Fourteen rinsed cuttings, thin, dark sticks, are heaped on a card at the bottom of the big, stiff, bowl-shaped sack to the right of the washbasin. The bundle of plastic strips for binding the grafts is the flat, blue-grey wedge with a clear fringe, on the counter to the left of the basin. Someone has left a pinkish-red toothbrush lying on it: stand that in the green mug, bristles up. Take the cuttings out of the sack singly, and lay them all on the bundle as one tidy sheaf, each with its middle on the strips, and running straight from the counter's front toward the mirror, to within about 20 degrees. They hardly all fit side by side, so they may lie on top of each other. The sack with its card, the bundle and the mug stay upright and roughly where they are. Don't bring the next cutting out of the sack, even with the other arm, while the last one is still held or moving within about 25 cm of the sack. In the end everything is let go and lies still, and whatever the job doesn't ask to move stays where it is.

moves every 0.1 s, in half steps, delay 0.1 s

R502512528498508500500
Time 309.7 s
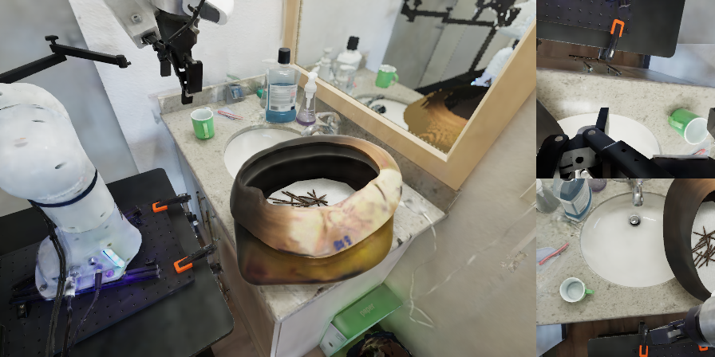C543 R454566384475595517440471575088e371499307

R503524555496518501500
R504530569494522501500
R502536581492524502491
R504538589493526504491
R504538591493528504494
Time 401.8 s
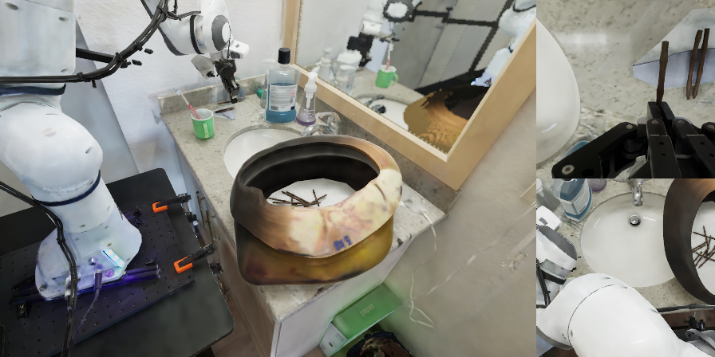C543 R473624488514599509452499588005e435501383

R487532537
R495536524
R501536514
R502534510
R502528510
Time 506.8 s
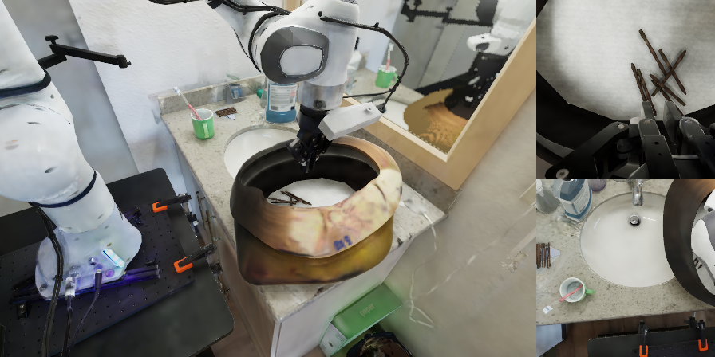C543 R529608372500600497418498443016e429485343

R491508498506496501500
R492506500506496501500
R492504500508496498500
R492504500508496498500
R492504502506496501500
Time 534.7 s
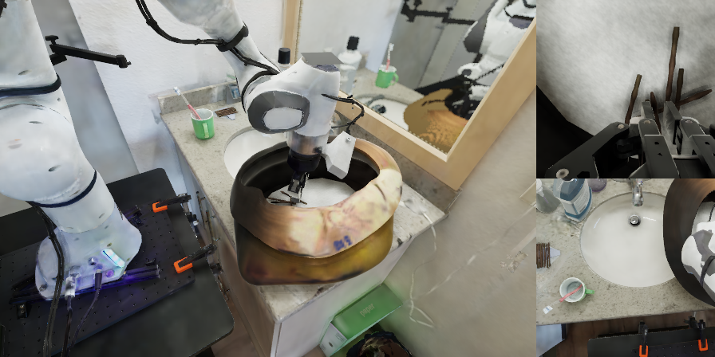C543 R525631369499600500464499407016e439489350

R502518500
R502516500
R502514500
R502512500
R502508500
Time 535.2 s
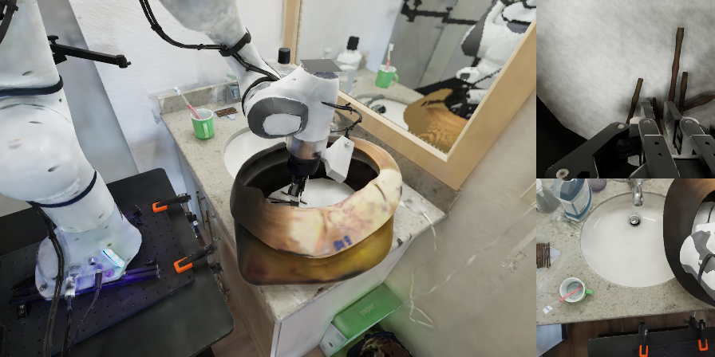C543 R525634369499600500464499407016e441490351

R502506500
hold
hold
hold
hold
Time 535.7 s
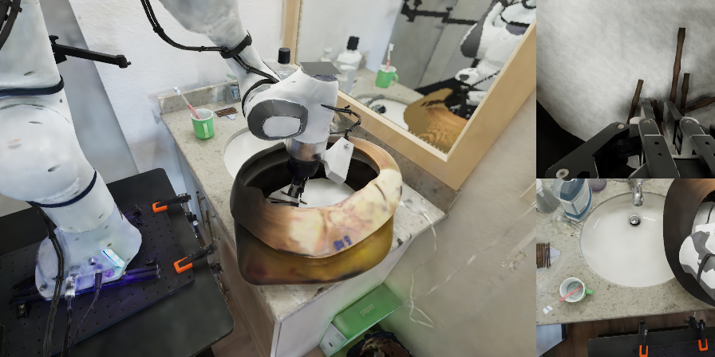C543 R525635369499600500464499407016e442490351

R500500500500498498485
R498500498500500500485
R496500499500500500488
R496500499
R496500499
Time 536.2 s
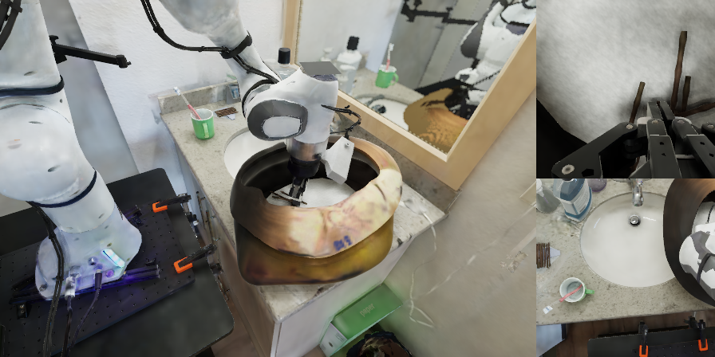C543 R525635369500600500465500406005e442490351

R496500499
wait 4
R496474501
R496450501
R498420498500508500496
R497396496498516500496
R498398490498530502496
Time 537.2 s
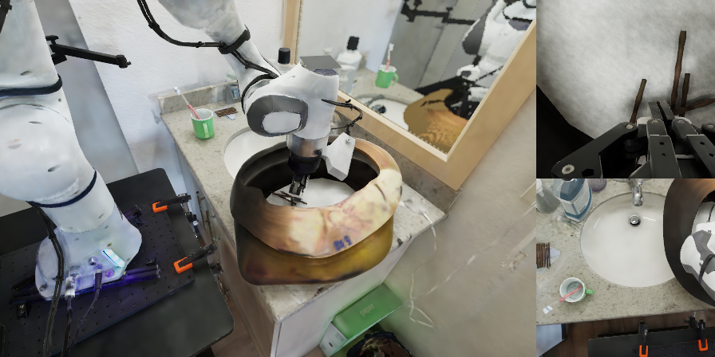C543 R526631369501600501464501407005e439489350

R502410487496542503496
R503426485496550503496
R507438484495552503496
R509446486495554503496
R511446485494554501496
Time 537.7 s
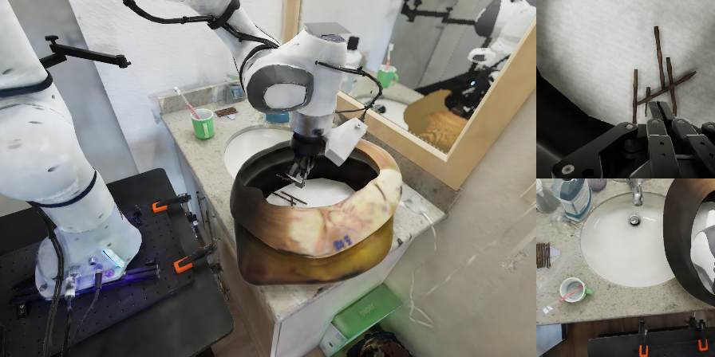C543 R526618369501600503442503419005e431485344

R511446485492554502496
R511446483493552504496
R509456484495538503496
R507468484494524501496
R505478485494512501496
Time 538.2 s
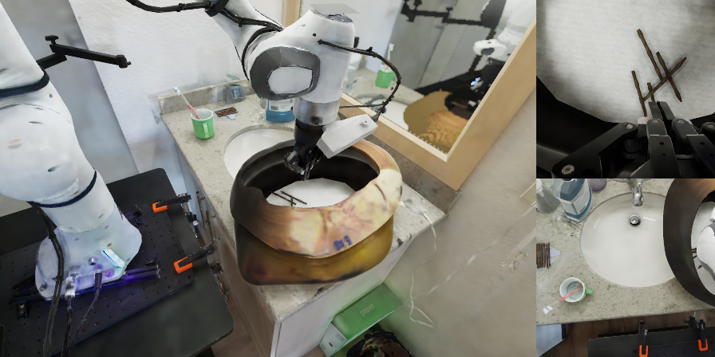C543 R527611369501600503422502438005e428485342

R503484485492508502496
R503486485492506502496
R503486485492506502496
R504486489494504501496
R505488495
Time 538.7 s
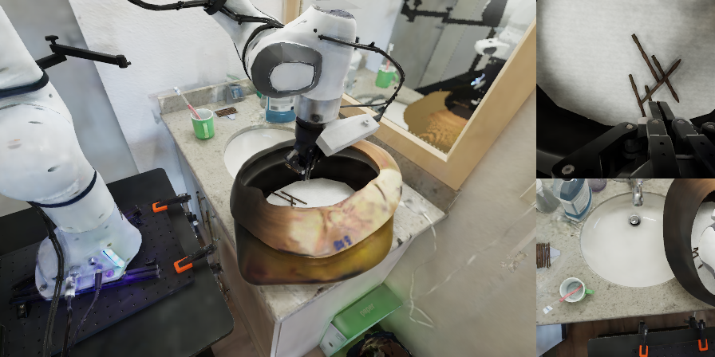C543 R527610367500600501419501441005e428484341

R502492500
hold
R499502504
R499502504
R500502502
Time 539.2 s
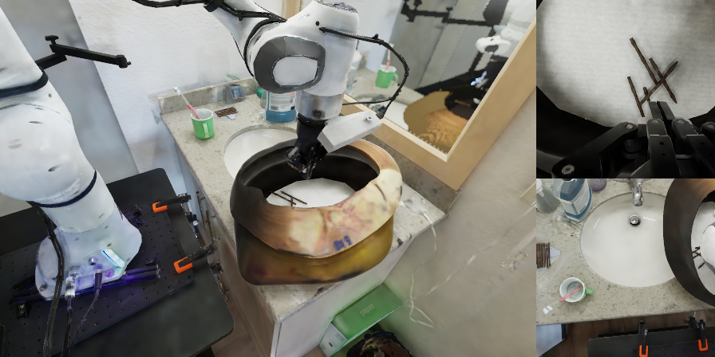C543 R528609367500600499419500441005e427484341

hold
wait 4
R506466491502510500496
R511430482502520500496
R506402491504532499496
R498386502506540499496
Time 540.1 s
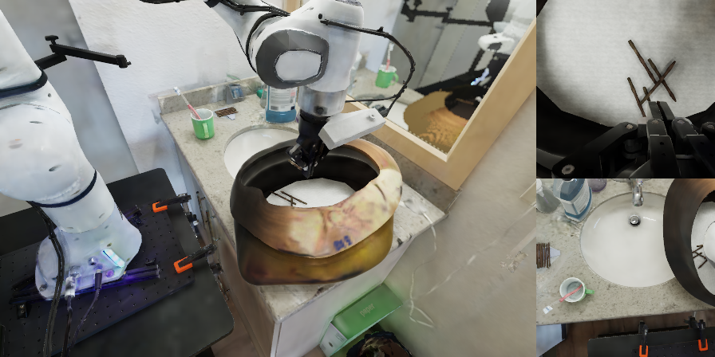C543 R528605366500600500416499446005e426484340

R478414531505540497496
R463448557505536497496
R453478571504530499496
R445498581504530499496
R441506583504530499496
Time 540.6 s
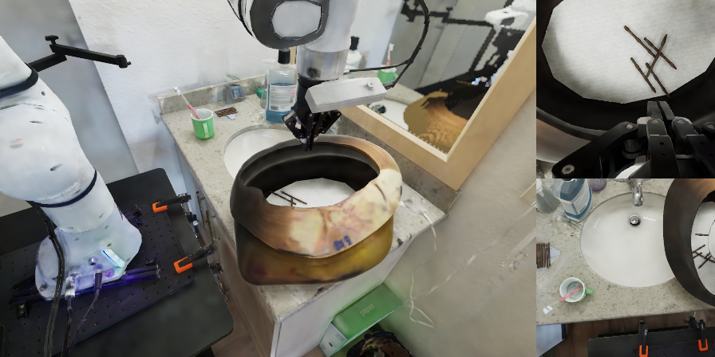C543 R526591373501600503406502467005e419483336

R449506570504526499496
R450504574505526497496
R450504575507528496496
R457504568507524496496
R454508575507526496496
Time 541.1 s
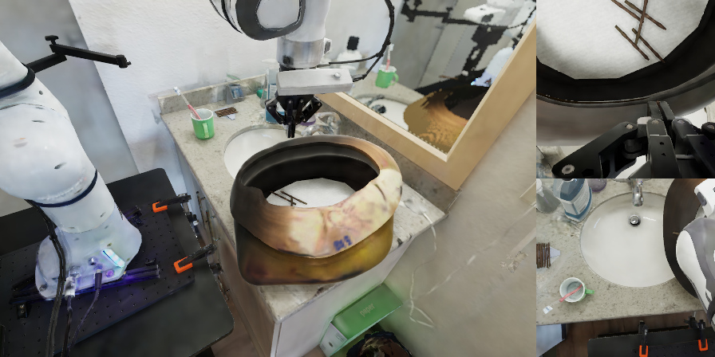C543 R517592386501600502401501484005e416483337

R451512579509528496496
R456512572509526496496
R452514577509526496496
R451516579509528496496
R456514572510526498496
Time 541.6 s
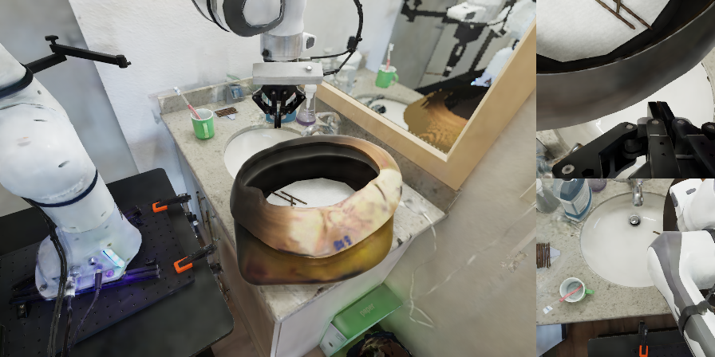C543 R510593399503600502400503499005e414482338

R452518577512526498496
R451520579512528498496
R457522570510526498496
R454526575510526498496
R455530579510528500496
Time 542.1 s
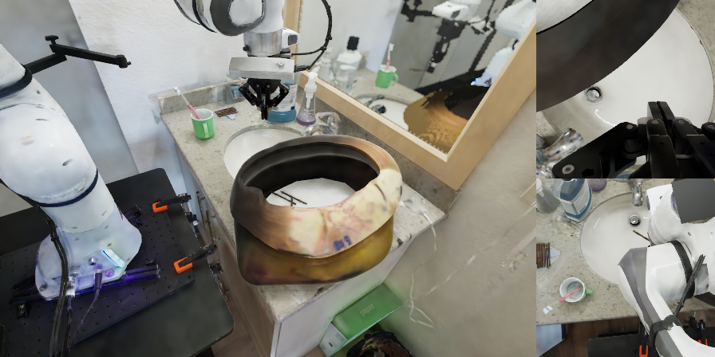C543 R502595412505600504401504515005e414482340

R462530573508524500496
R460536575508526500496
R459538580508528500496
R456540586508528500496
R453542591508530500496
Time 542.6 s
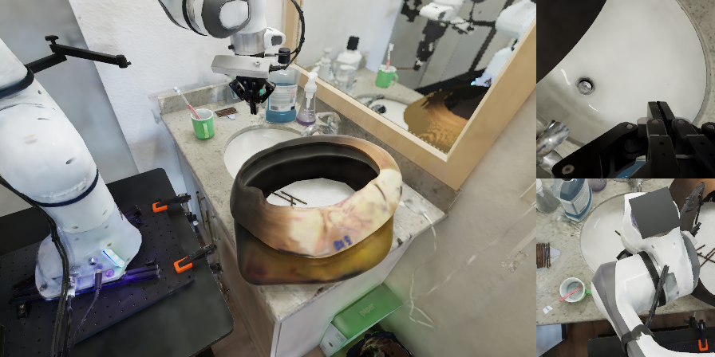C543 R494599425507600506405505530005e414483344

R454542593508530500496
R456540593506530501496
R472532573506522501496
R476532572504522499496
R477532576504524499496
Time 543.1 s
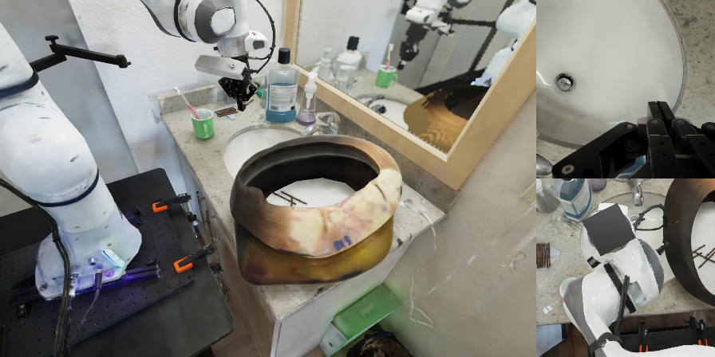C543 R484605439508599508411503546005e417483350

R469536586504526499496
R474532575504520499496
R471534577504522499496
R472534581506524499496
R465536591506526499496
